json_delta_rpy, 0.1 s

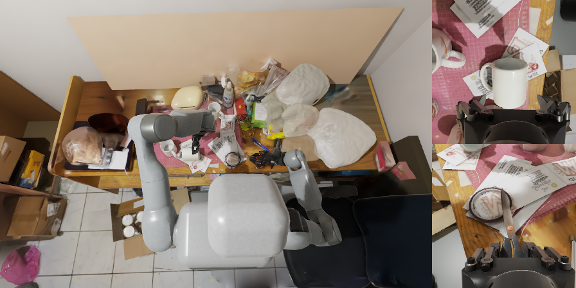R 390 -190 42, 24 58 -78, 92 -39 -1, 37. L 432 157 154, -11 26 -96, -99 -3 11, 88. Camera 14 16 1320, 35 1 -94, -2 -100 -2

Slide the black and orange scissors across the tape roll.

{"right": {"position": {"x": -1.8, "y": 6.7, "z": -0.3}, "grip": 0.00}, "left": {"grip": 1.00}}
